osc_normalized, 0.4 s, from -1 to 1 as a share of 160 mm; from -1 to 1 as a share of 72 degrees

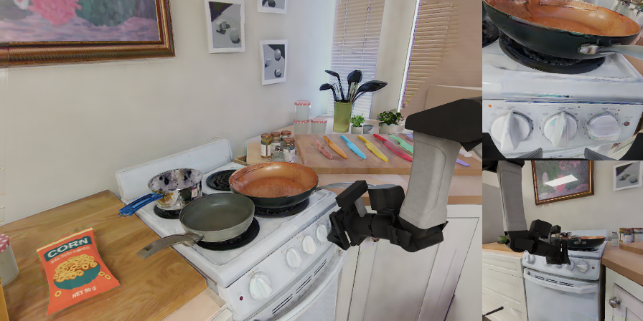R 469 -175 -34, 92 -16 -35, -10 -98 18, 50. Camera 150 441 438, 71 -62 -34, -68 -73 -7

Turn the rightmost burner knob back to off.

[0.001, -0.018, 0.015, -0.521, 0.087, 0.205, -1.00]
